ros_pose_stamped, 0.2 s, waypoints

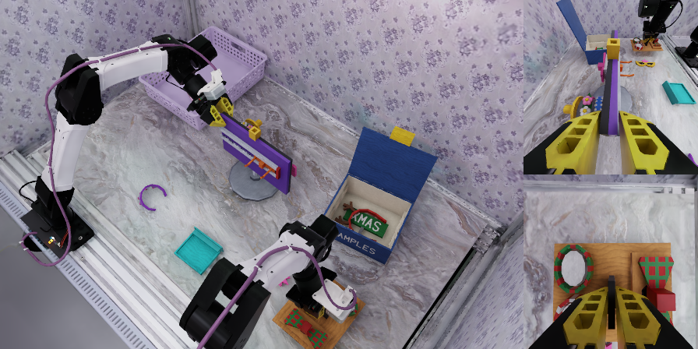R 253 -361 63, -1 -44 -90, -100 -2 2, 7. L 442 115 173, 2 -87 -50, -100 -4 2, 19. Camera -68 -481 1057, 42 38 -82, 67 -74 -1
right_pose: {position: {x: 0.2534, y: -0.3610, z: 0.0629}, orientation: {x: 0.697, y: -0.679, z: 0.155, w: 0.168}}
right_gripper: {position: 0.0068}
left_pose: {position: {x: 0.4419, y: 0.1151, z: 0.1731}, orientation: {x: 0.627, y: -0.597, z: 0.355, w: 0.354}}
left_gripper: {position: 0.0191}

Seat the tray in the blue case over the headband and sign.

right_pose: {position: {x: 0.2786, y: -0.3423, z: 0.0954}, orientation: {x: 0.826, y: -0.534, z: 0.129, w: 0.124}}
right_gripper: {position: 0.0000}
left_pose: {position: {x: 0.4422, y: 0.1151, z: 0.1730}, orientation: {x: 0.626, y: -0.597, z: 0.356, w: 0.354}}
left_gripper: {position: 0.0190}
